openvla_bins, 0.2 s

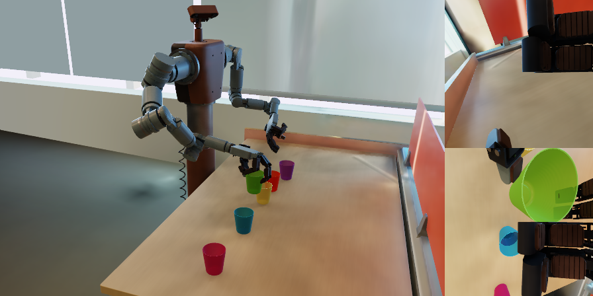R 127 120 1616, -11 96 25, -68 -25 69, 65, tips -69 -65 113, -90 -144 119, -65 -152 116, -14 -82 62, 6 -92 53. L 360 -49 2340, 89 45 13, -9 44 -89, 146, tips -81 47 121, -118 210 87, -92 222 82, -12 83 61, 8 92 53. Base. Head -31 54. Camera 842, 0 -94 -34

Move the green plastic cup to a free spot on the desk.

128 137 131 128 127 128 64 128 128 128 128 128 128 128 128 128 128 128 128 128 128 128 128 128 128 128 128 128 253 128 128 128 128 128 128 128 128 128 128 128 128 128 128 128 128 128 128 128 128
